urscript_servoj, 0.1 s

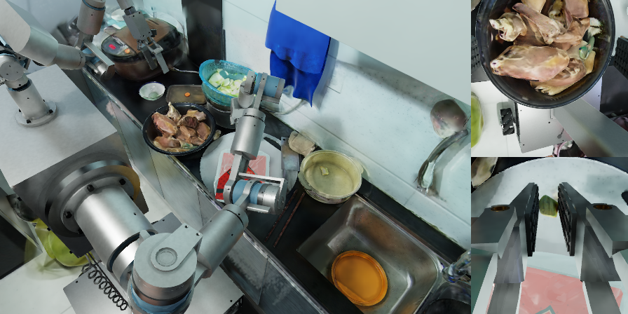R joints 163 -106 -116 -43 32 90 -22, 572 66 120, 24 35 -90, 83 -56 0, 15. L joints -137 -67 100 -113 -68 131 -50, 444 365 268, 12 -35 -93, -2 -94 35, 92. Camera -21 -562 979, 43 47 -77, 74 -67 1
servoj([2.8398, -1.8444, -2.0193, -0.7554, 0.5540, 1.5729, -0.3797]) # right
rq_move(215) # right
servoj([-2.3958, -1.1665, 1.7386, -1.9783, -1.1835, 2.2917, -0.8695]) # left
rq_move(4) # left

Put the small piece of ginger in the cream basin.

servoj([2.8191, -1.7803, -1.9762, -0.7717, 0.5659, 1.5751, -0.3581]) # right
rq_move(227) # right
